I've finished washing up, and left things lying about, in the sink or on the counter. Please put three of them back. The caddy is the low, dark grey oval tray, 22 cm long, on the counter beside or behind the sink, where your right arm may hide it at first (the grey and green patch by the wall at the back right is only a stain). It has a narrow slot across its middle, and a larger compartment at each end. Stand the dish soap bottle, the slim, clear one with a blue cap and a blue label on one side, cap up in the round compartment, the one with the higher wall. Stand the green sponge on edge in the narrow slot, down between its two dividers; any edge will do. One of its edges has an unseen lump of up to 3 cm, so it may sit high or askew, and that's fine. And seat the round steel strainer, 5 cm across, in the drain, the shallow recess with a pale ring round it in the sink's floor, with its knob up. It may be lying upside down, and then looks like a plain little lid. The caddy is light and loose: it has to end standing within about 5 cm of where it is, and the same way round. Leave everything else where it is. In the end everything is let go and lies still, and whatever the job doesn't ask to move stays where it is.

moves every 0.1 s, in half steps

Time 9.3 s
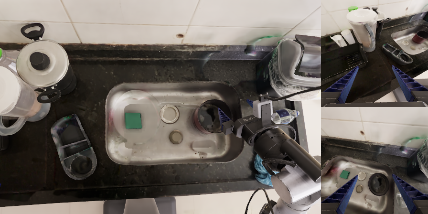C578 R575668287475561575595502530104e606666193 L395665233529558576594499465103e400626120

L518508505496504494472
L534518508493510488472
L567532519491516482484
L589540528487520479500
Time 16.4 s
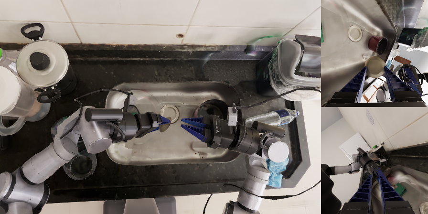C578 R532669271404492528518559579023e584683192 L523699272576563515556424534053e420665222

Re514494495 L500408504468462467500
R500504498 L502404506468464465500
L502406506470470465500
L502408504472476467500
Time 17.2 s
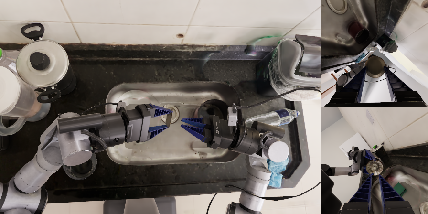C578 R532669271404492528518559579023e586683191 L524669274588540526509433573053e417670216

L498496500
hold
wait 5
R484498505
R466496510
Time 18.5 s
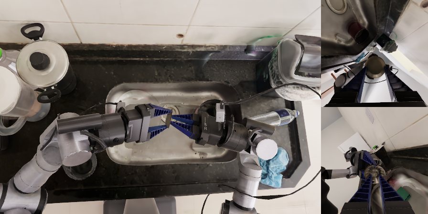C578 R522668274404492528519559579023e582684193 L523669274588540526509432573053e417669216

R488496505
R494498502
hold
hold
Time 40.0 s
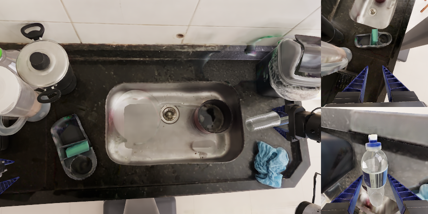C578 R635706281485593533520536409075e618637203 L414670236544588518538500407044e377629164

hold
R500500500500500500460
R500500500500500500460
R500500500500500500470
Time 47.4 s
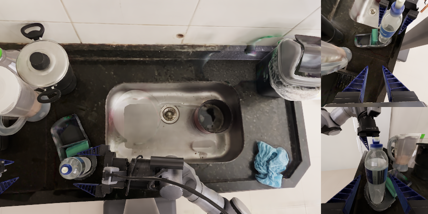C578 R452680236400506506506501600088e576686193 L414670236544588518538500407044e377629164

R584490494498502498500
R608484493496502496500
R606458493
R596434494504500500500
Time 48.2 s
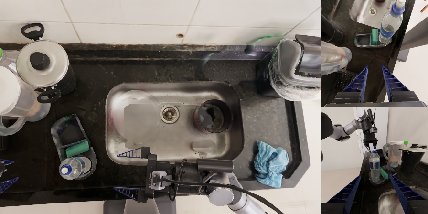C578 R482668234400505507507501600088e599676185 L414670236544588518538500407044e377629164

R500498498
hold
hold
hold
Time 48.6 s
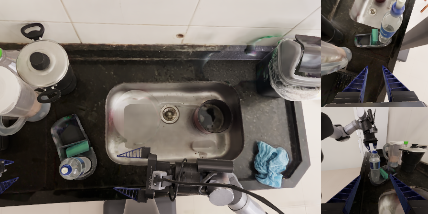C578 R482667234400505507507501600088e599676185 L414670236544588518538500407044e377629164

hold
hold
hold
hold
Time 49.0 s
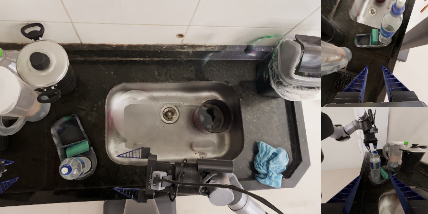C578 R482667234400505506507500600088e599676185 L414670236544588518538500407044e377629164

hold
hold
hold
hold
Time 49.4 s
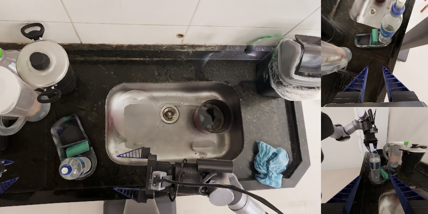C578 R482667234400505506506500600088e599676185 L414670236544588518538500407044e377629164

done
